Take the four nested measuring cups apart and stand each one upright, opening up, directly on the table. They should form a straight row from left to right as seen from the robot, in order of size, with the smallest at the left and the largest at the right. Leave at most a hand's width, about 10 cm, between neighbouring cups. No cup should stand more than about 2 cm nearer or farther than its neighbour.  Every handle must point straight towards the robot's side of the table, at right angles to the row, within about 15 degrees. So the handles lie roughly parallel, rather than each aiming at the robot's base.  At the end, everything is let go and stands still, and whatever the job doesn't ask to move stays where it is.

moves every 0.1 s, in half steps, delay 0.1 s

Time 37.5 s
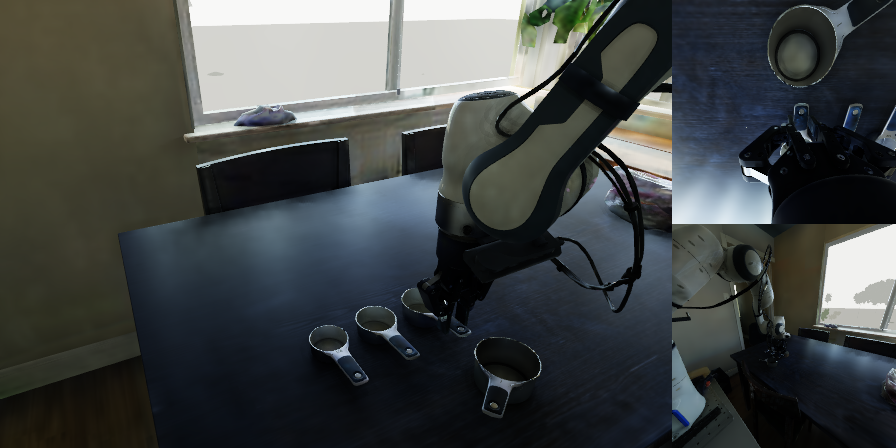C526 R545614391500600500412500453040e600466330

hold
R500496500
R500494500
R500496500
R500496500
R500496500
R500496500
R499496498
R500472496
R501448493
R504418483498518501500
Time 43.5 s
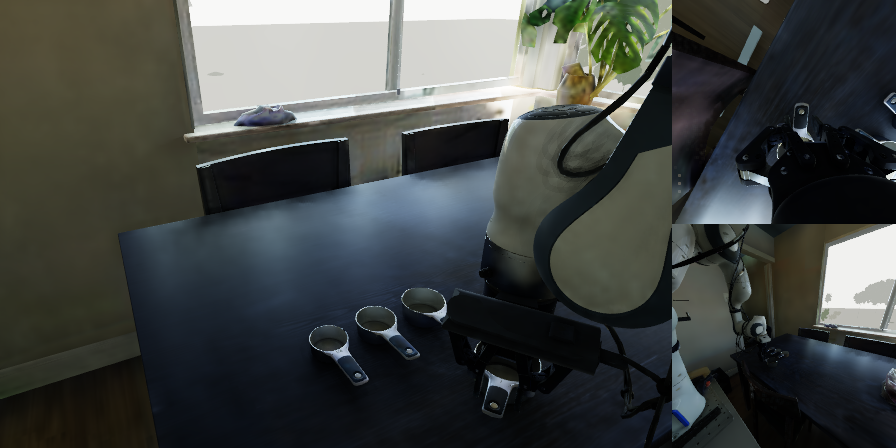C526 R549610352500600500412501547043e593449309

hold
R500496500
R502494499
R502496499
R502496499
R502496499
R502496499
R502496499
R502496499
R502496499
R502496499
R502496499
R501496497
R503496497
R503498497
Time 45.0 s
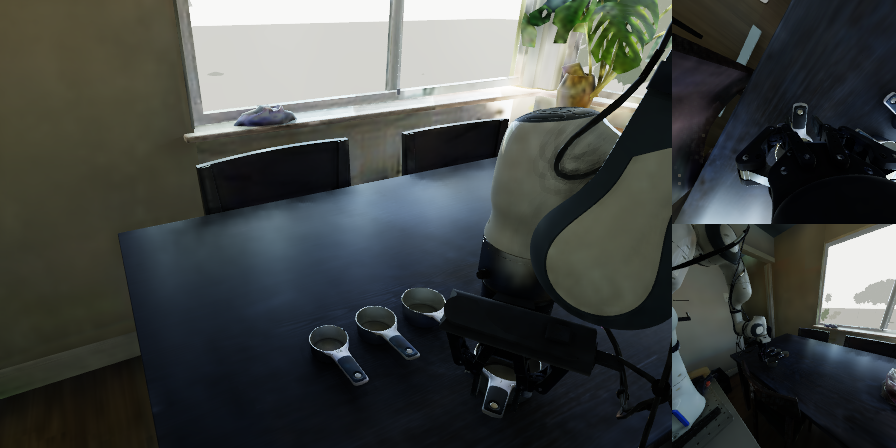C526 R549610353500600500412500547043e592450310

R505498496
R505500496
R503500497
hold
hold
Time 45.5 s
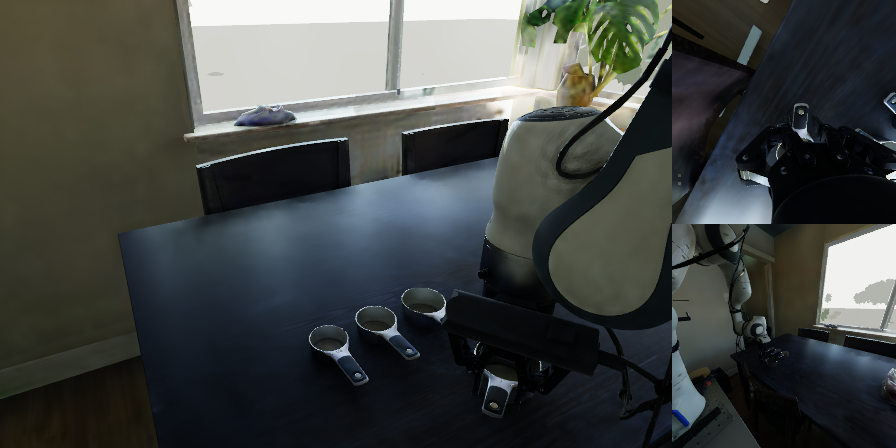C526 R549610352500600500412500547043e592450309

hold
hold
R500500500500500500460
R500500500500500500460
R500500500500500500460
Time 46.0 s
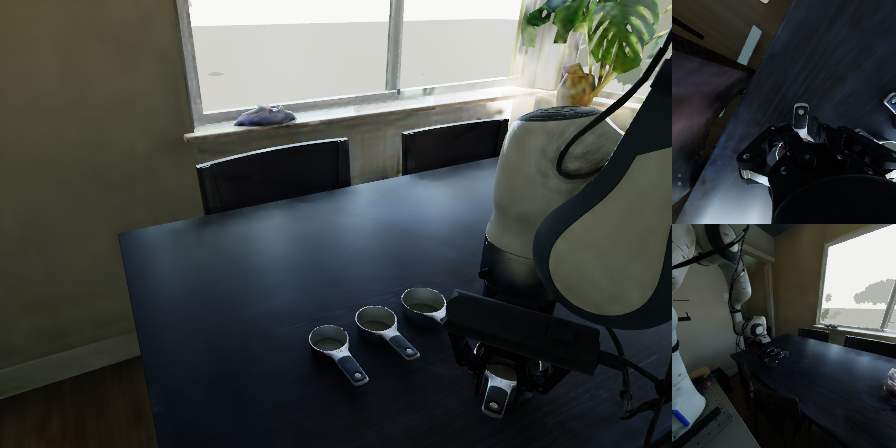C526 R549610352500600500412500547030e592450309

R500500500500500500470
R500500500500500500476
R500500500500500500476
R500500500500500500476
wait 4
R501478497
R504456494
R507428497500496500490
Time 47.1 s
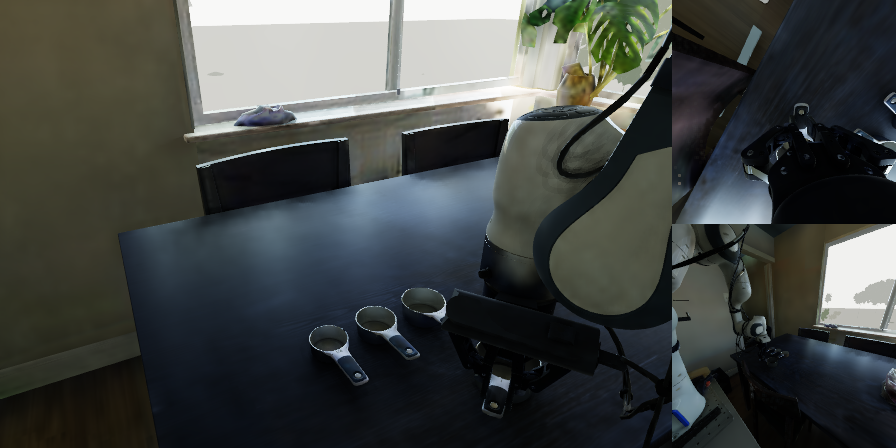C526 R549609352500600500412500547025e594448308

R513406499500490500490
R523410525500476500490
R533422549500462500490
R548450591499444498490
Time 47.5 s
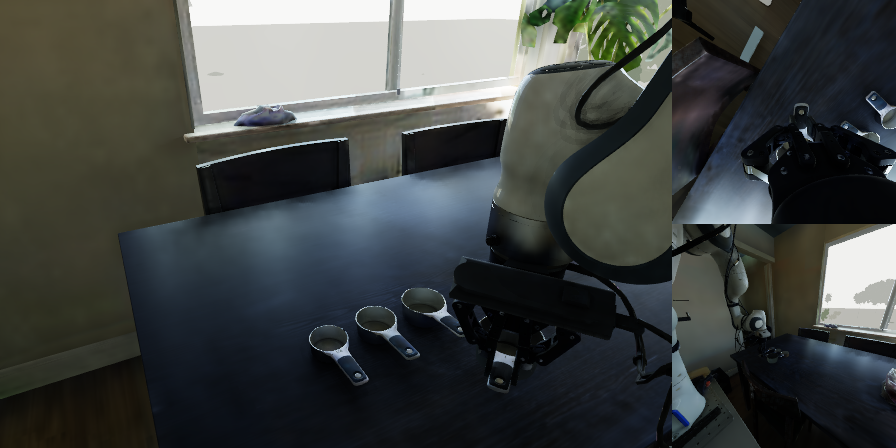C526 R550597354500600500409499541025e599442305

R557474619499430498490
R558490643499420498490
R553500656499414498490
R544508655499416498490
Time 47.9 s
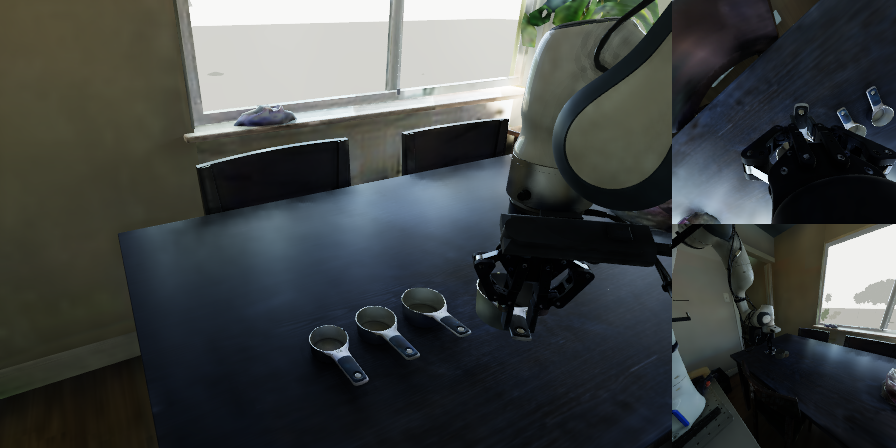C526 R560591371500600501400500507025e606441309

R536514652499418498490
R527524640497424499490
R523528631497428499490
R517550610497442499490
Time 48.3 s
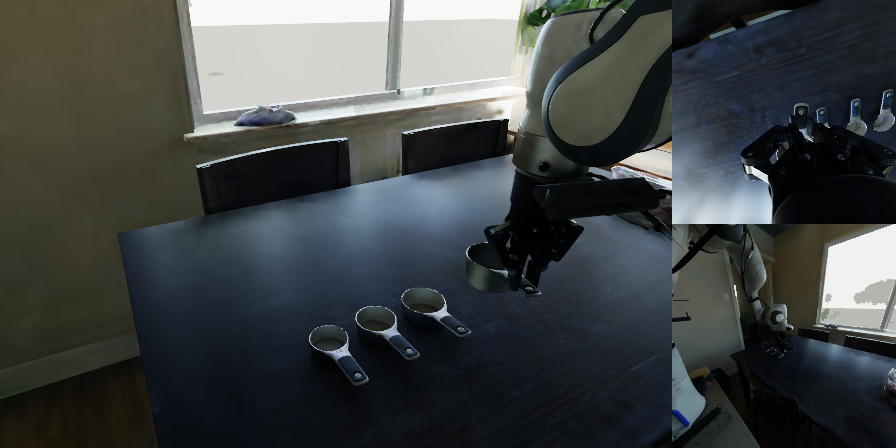C526 R567591389500600500403500474025e611445316

R512568592500456500490
R502582564500472500490
R496590543500482500490
R489582532500488500490
